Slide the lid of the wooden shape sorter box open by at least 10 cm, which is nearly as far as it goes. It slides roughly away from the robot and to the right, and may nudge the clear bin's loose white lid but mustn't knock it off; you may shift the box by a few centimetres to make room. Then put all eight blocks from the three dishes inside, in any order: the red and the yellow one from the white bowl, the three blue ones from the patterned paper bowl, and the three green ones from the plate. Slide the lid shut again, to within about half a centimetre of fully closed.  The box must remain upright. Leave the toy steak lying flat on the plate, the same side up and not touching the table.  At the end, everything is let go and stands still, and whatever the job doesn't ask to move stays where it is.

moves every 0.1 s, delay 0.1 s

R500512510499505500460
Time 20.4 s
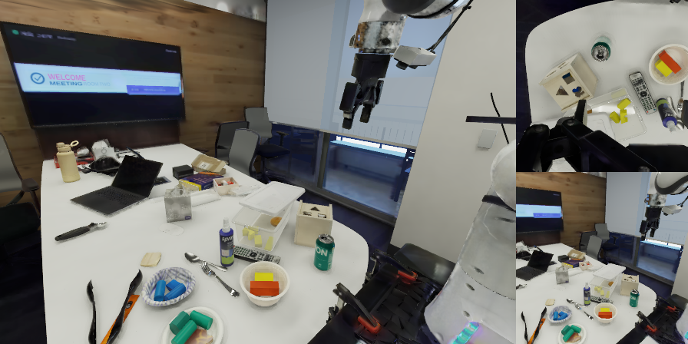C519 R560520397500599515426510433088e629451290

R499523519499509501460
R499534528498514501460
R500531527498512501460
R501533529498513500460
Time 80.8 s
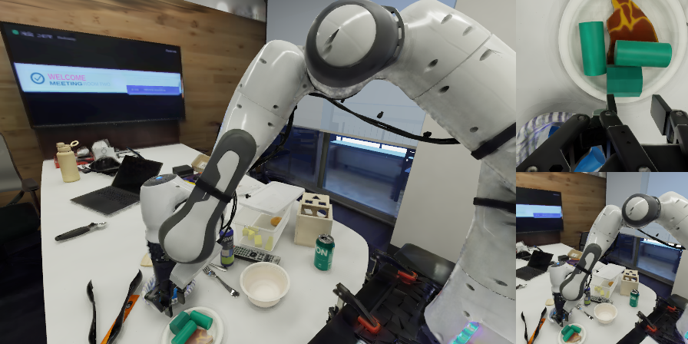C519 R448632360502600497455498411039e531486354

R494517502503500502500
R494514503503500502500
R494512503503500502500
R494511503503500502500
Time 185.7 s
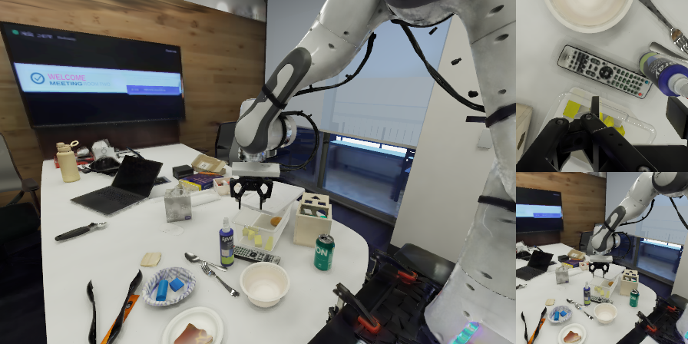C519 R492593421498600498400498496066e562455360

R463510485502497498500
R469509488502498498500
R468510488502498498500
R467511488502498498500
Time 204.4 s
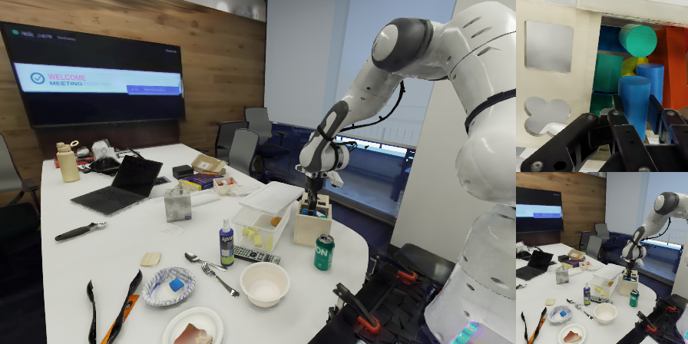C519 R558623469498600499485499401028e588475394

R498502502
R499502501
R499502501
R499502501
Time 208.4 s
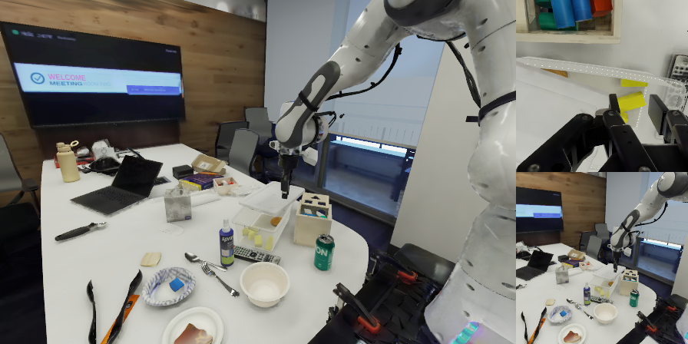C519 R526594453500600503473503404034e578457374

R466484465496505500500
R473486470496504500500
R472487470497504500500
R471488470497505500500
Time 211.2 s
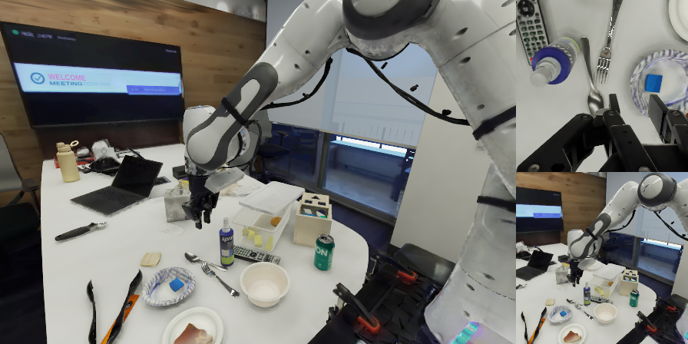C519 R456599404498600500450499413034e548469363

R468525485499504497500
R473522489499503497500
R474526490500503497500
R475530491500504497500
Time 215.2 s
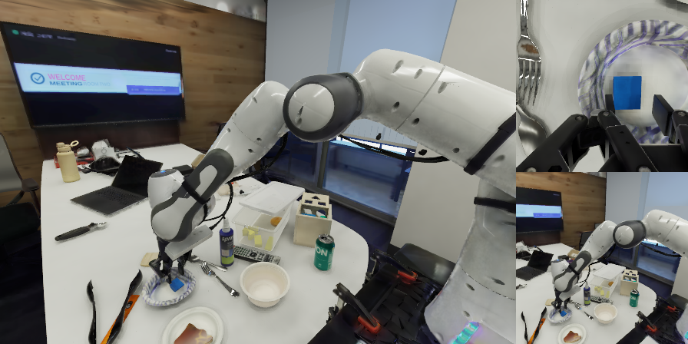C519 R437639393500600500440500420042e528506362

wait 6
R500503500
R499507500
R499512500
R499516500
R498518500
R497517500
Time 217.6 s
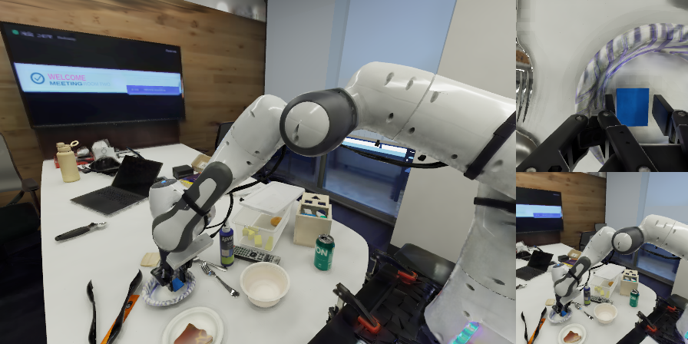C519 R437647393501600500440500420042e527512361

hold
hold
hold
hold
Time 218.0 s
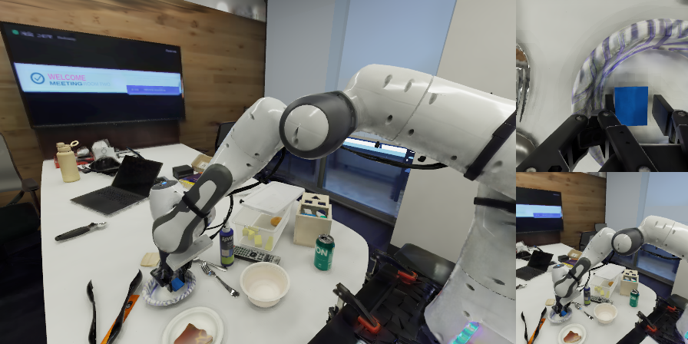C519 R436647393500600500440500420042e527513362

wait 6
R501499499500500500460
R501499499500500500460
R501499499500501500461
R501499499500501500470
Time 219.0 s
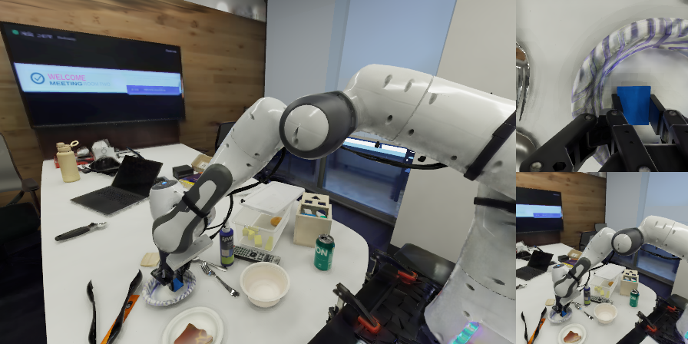C519 R436647393500600500440500420030e527513362

R501499499500501500470
R501499499500501500470
R502499499
R502499499
R502499499
R502499499
R502487499
R502476499
R504455501
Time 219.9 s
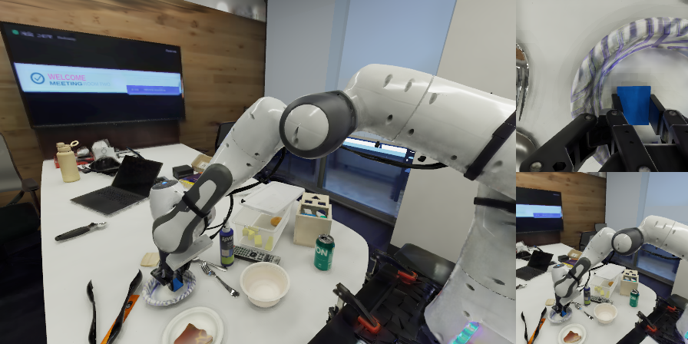C519 R436646393499600500440500420030e528510361

R506437502500502499490
R513425504500504498490
R522419506499505497490
R535421511499506497490
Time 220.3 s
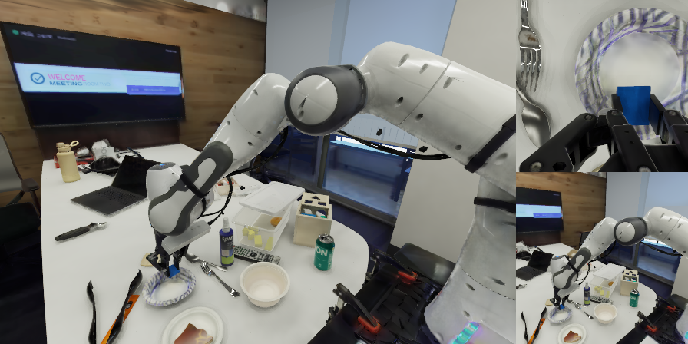C519 R434628395498600501438499422030e530498361

R544424515498506497490
R555432521498506497490
R561438523498506497490
R560451522498504497490
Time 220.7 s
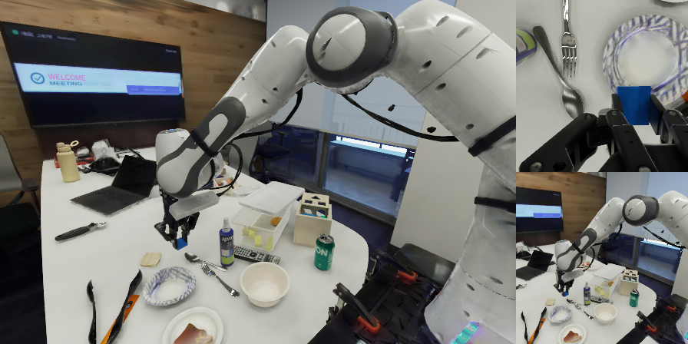C519 R446606403498600501431499427030e539479362

R557461519498503497490
R552468516498501497490
R538478509
R536481511499500499490
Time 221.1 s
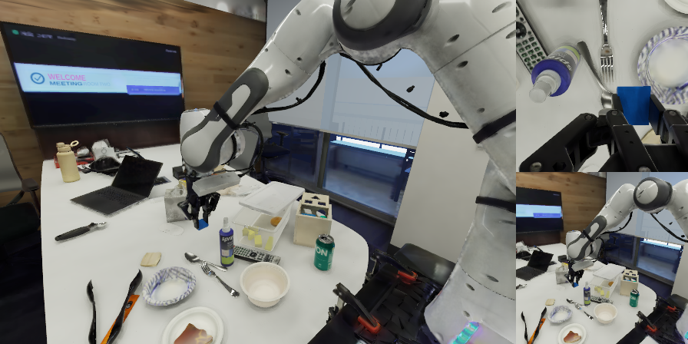C519 R459599409499600501428500430030e547469362

R536482513
R540481518499500499490
R531483516
R532484518499500501490
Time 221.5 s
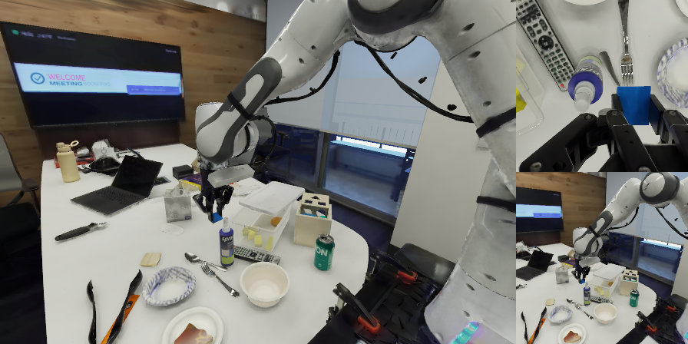C519 R470595415501600500426501433030e553463362

R533485518499500501490
R537486521500500501490
R529488517
R530489518500499501490
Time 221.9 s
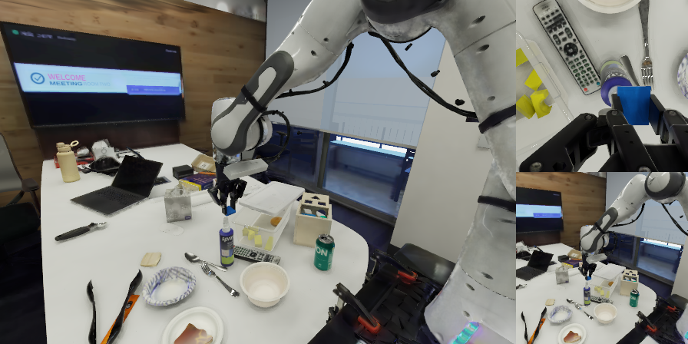C519 R479593420501600500424501435030e558460363

R532489518500500501490
R536490522
R528491518
R529491519500499501490
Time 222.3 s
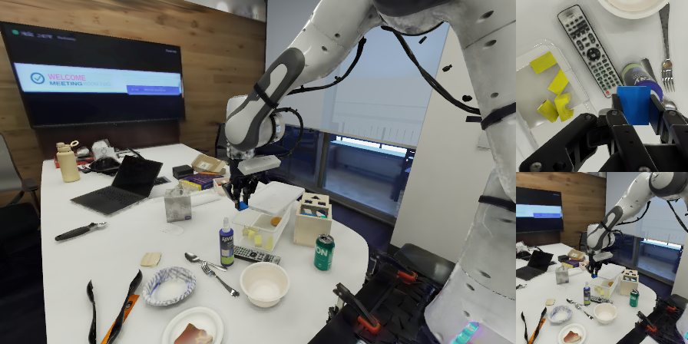C519 R490591426501600500422501437030e562457363

R530492520500500501490
R535493523
R527494519500499501490
R529494520500499502490
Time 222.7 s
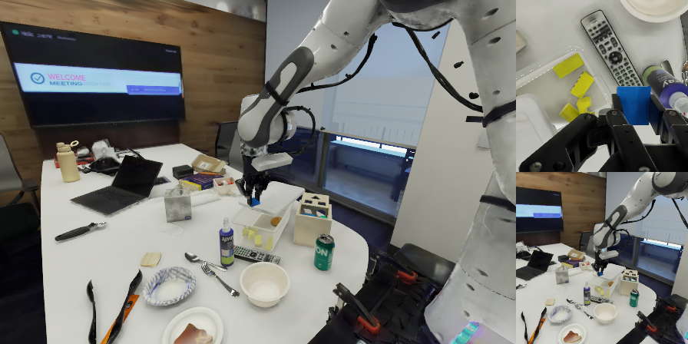C519 R500591432502600500421501439030e566455364

R530495520500500502490
R534496523
R527495519500499501490
R528496520501499501490
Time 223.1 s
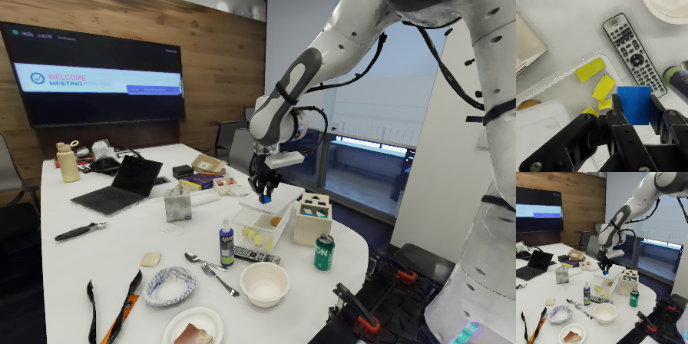C519 R510591438501600499419500442030e569454365

R529497521501500501490
R533498524
R526498520
R527499521500499501490
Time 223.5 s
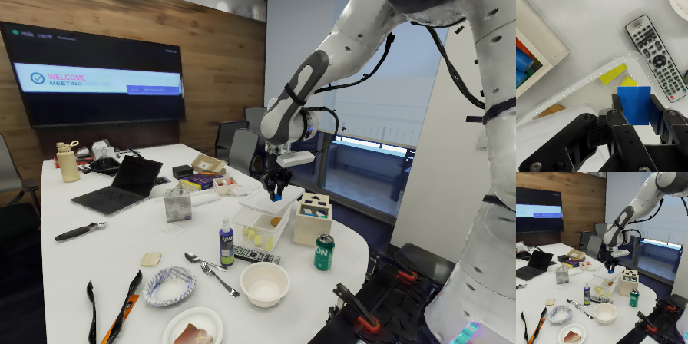C519 R520592444501600500417501444030e572454367

R528500522500500501490
R532501525
R525501521
R526503523501499502490
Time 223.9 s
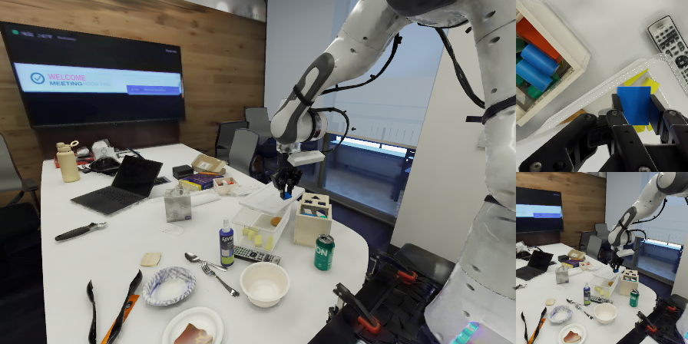C519 R530592449501600499416501446030e575454369

R527505524501500502490
R532508527
R524507523500499501490
R525510525500499501490
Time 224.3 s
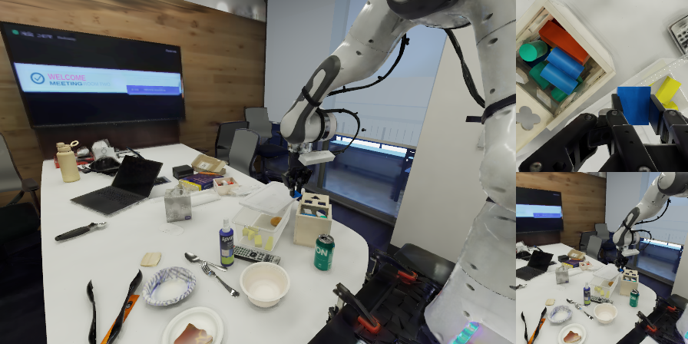C519 R540593454501600500414500449030e578454371

R525512527500499501490
R527513530500499501490
R522512528
R518512528500499501490
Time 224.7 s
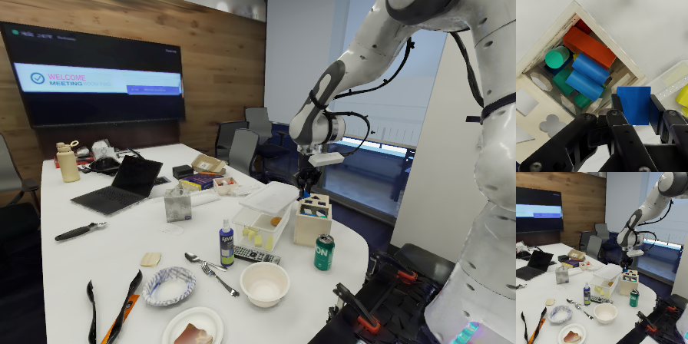C519 R550596459501600499413500451030e580456374

R513513526
R510512524
R508512523501498501490
R506511522
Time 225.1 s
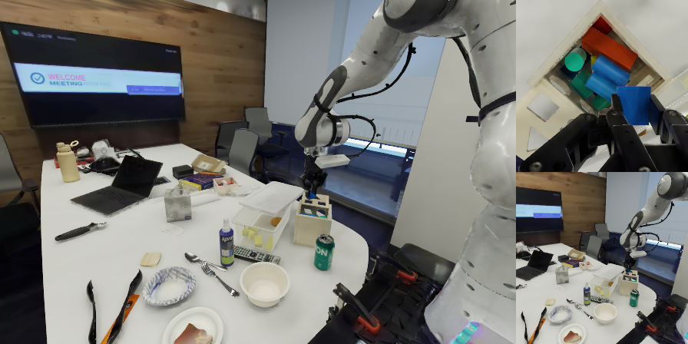C519 R556599462501600499412500453030e582458377

R504509520
R503508519
R502507518
R502507518500498500490
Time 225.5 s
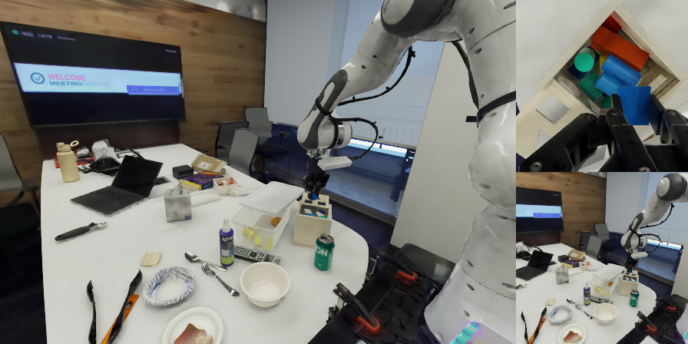C519 R559601464501600499411500454030e582459379

R502507518
R500506517
R498505515500497501490
R497504514500497501490
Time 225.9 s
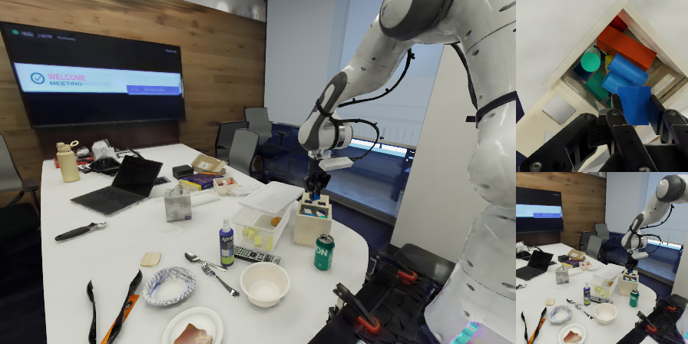C519 R560602465501600499411501454030e582460379

R496503513500497501490
R496503513500497501490
R496503512500496501490
R496503510500497501490
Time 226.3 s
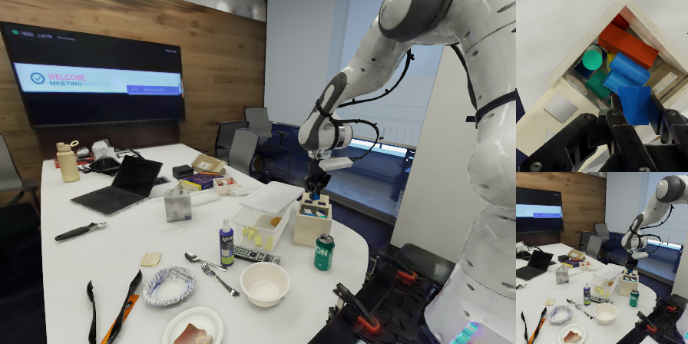C519 R560602467501600500412501453030e582461381

R496503506
R497502503
R498500500
R499499498
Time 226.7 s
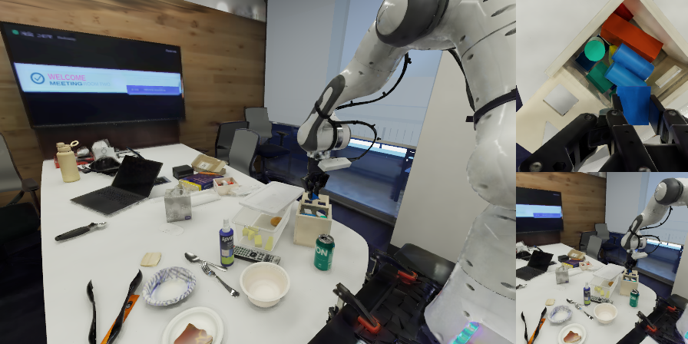C519 R559603469500600500412500452030e582462382

R500498497
R500498497
R500498497
R501498498
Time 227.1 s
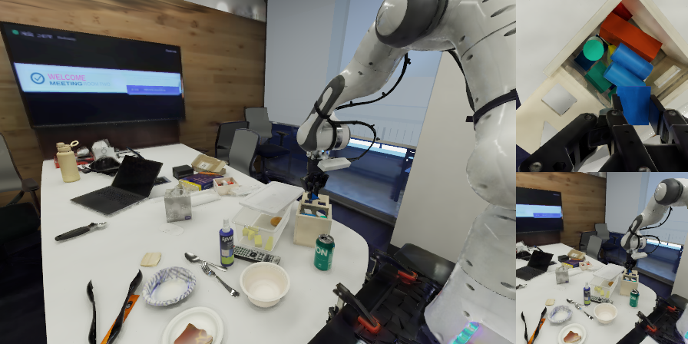C519 R559603469500600500412500452030e582462382

R501498498
R501498499
R501498499
R501498499
R500500500500508503490
R499502502499515506490
R499504503499521508490
R499507505499524509490
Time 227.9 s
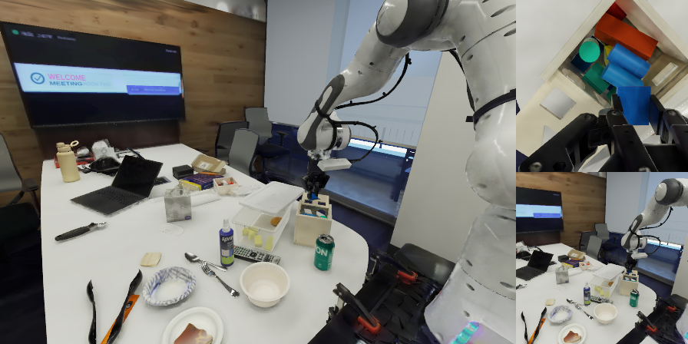C519 R559603469495600499408495461030e583462382

R498509506500526509490
R497511508500527509490
R497514508501527509490
R497516508501527509490
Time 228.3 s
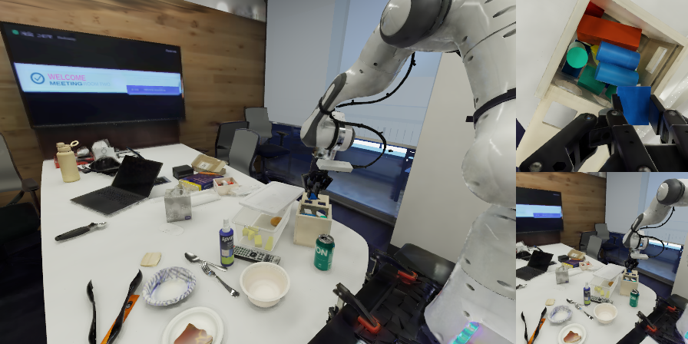C519 R558603470484599499402484485030e586463384

R498516508500527509490
R499516507500527508490
R500516507500528508490
R500516507500528508490
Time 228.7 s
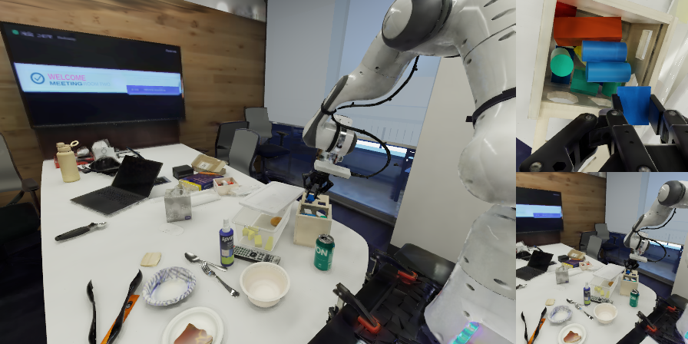C519 R557606472474596503404474510030e589465386

R499522507500521505490
R500527507501513502490
R500526506501508500490
R499526507501505499490
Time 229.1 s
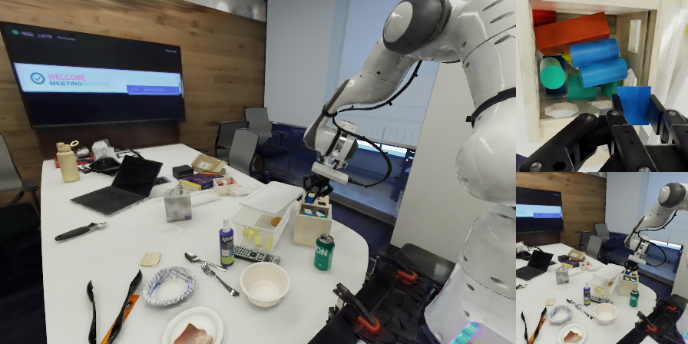C519 R556610473469595506408469524030e590467388

R499523508501504499490
R500521510502504499490
R501519509502504499490
R501519508502504499490
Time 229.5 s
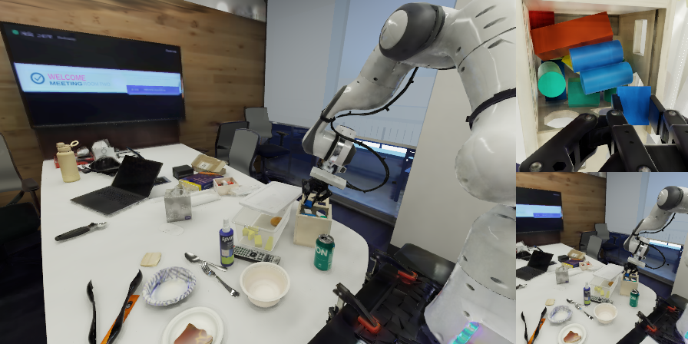C519 R556614473469595507408469525030e590470390

R501519507501503499490
R501519507501503499490
R501518507502502499490
R502515507502502499490
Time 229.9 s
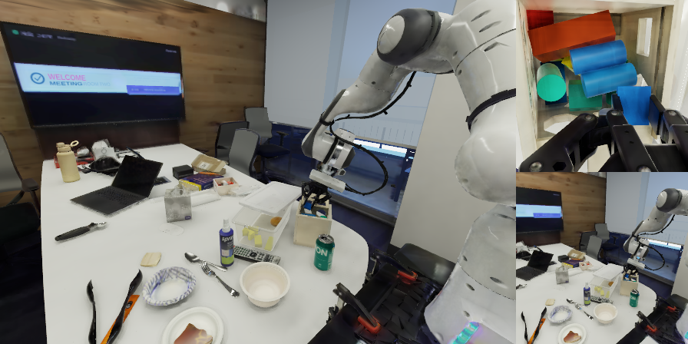C519 R555617473469595506409469526030e590471392

R502513506502502499490
R502511506502502499490
R502509506502502499490
R502509506502502499490
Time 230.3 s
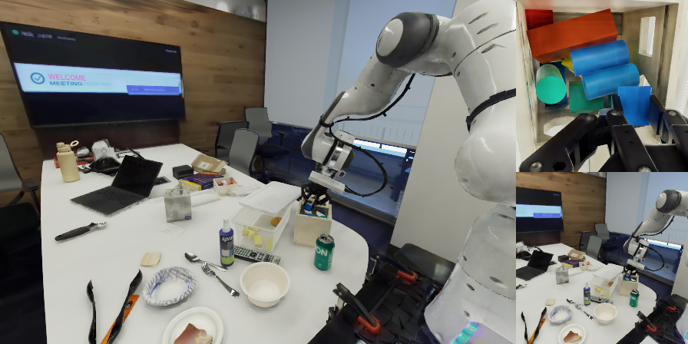C519 R555618474469595506409469526030e590473392

R502509506502502499490
R502508504
R501506503
R500503502
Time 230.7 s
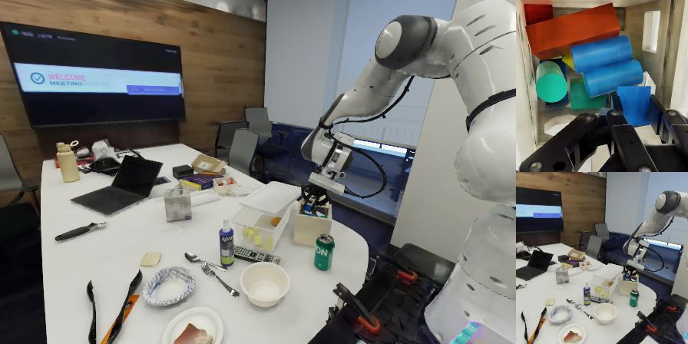C519 R556620475470595508409469527030e590474393

hold
hold
hold
hold
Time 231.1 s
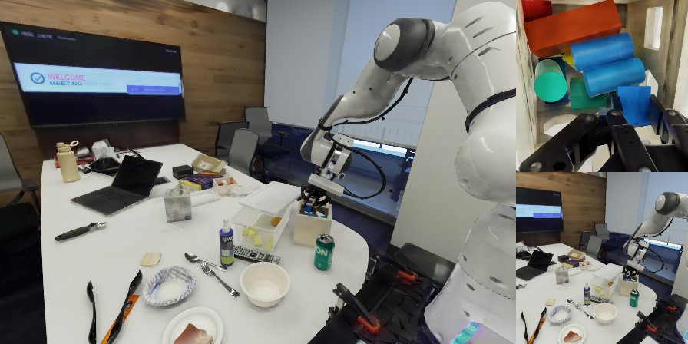C519 R556620475470595509409469527030e590475394

R500499498
R500499498
R500499498
R501499498
R501499498
R501499498
R501499498500500500514
R501499498500500500508
R501499498500500500508
